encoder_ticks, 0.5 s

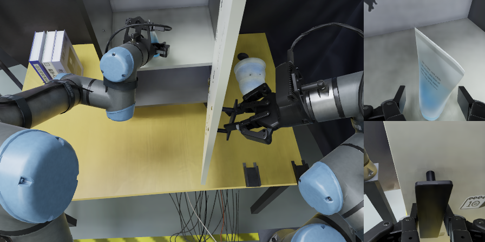R joints -59 -49 -135 -43 127 -33, 268 -169 535, 17 80 -58, 98 -21 1, 33. L joints -108 -113 -109 7 90 0, 657 9 387, 78 -26 -57, -32 -95 0, 66. Camera -33 -44 1088, 48 -2 -87, -6 -100 -1
1374,1496,516,1560,3494,1672,33,825,767,810,2125,3067,2047,66

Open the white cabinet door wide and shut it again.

1374,1496,516,1560,3494,1672,0,825,899,724,2077,3067,2048,88
